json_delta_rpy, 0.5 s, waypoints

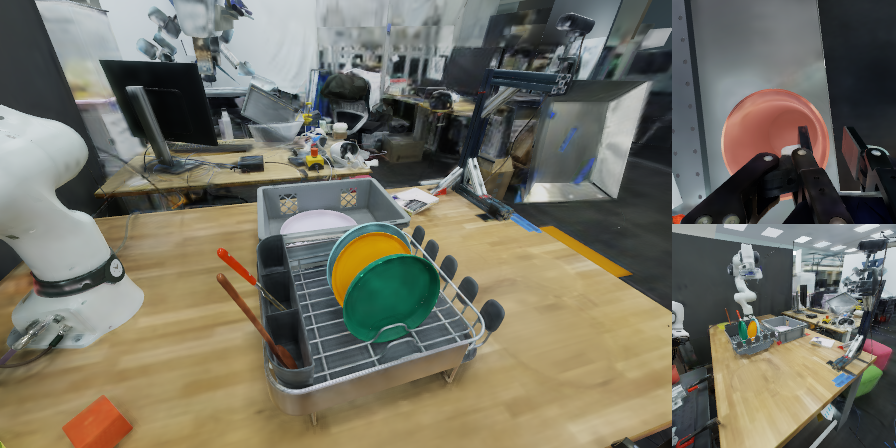R 37 302 79, -36 -16 -92, 11 97 -22, 30. Camera 180 578 496, 80 -24 -54, -28 -96 2

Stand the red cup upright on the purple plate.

{"arm": {"position": {"x": -0.1, "y": -1.2, "z": 0.5}, "rotation": {"roll": 0.0, "pitch": -0.2, "yaw": 0.1}, "grip": 0.00}}
